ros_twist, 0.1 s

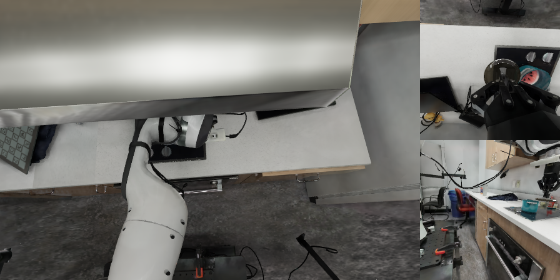R 691 -140 139, 2 1 -100, -6 100 1, 11. Camera 412 -162 953, 27 -2 -96, -5 -100 0

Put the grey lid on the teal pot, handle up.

twist: {linear: {x: 0.026, y: 0.083, z: -0.001}, angular: {x: -0.04, y: 0.02, z: -0.29}}
gripper: {position: 0.000}
